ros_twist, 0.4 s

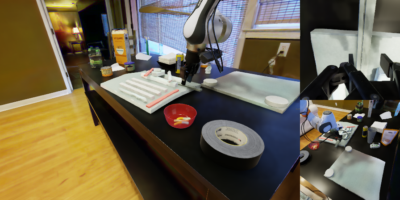R 642 -91 61, 21 2 -98, -7 100 1, 48. Camera 180 503 337, 71 -53 -46, -62 -78 -6

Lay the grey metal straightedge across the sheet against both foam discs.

twist: {linear: {x: -0.003, y: 0.000, z: -0.013}, angular: {x: 0.00, y: 0.00, z: 0.00}}
gripper: {position: 0.048}
